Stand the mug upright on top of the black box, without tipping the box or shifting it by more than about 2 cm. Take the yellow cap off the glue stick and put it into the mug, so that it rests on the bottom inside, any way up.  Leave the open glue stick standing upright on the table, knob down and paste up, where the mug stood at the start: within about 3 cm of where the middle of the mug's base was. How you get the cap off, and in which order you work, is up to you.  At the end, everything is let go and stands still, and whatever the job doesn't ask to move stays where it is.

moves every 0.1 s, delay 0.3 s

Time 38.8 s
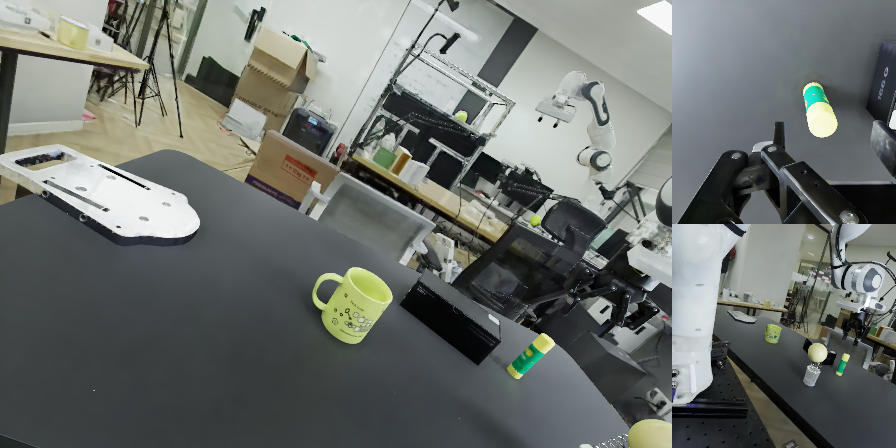C521 R657543376504600501409503542060e633429268

R501501512499499504500
R501501512499499504500
R500500509499499503500
R500499506498499502500
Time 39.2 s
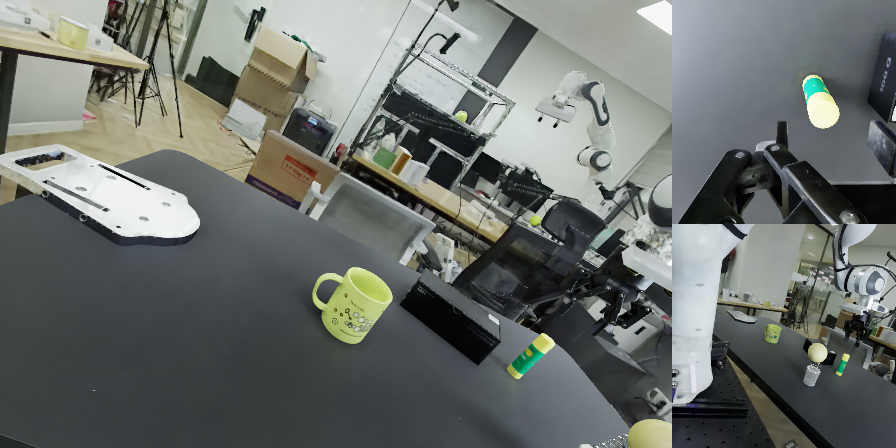C521 R658545379503600501409502541060e634432270

R499497504
R498496503
R498496503
R498496503
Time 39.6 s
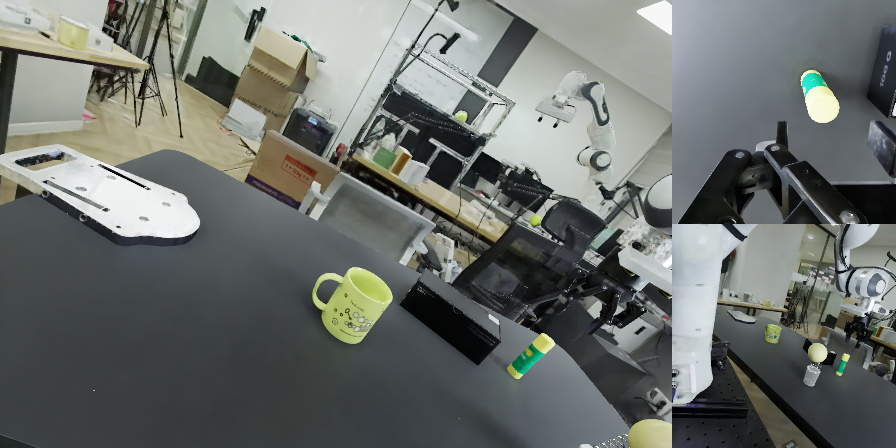C521 R659546381502600501409501541060e635434272

R499497503
R499499502
hold
hold
